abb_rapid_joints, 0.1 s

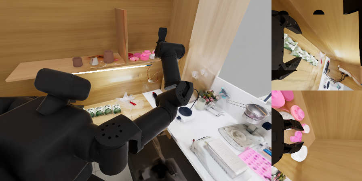R joints -87 -26 42 -66 -73 56 -25, 789 -166 473, 90 18 -39, 19 -98 0, 56. L joints 29 16 37 -150 14 64 -38, 372 333 117, 77 -24 -59, -27 -96 3, 108. Camera -157 -373 799, 74 33 -58, 41 -91 0
T_ROB_R: MoveAbsJ [-87.3,-26.0,41.8,-65.6,-72.6,56.2,-24.8], vmax, fine, tool0;
T_ROB_R: g_MoveTo 56.0;
T_ROB_L: MoveAbsJ [29.0,15.8,36.7,-149.5,14.2,63.9,-37.6], vmax, fine, tool0;
T_ROB_L: g_MoveTo 107.8;

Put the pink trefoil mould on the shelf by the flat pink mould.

T_ROB_R: MoveAbsJ [-87.2,-25.8,42.1,-65.2,-72.2,55.7,-24.2], vmax, fine, tool0;
T_ROB_R: g_MoveTo 15.7;
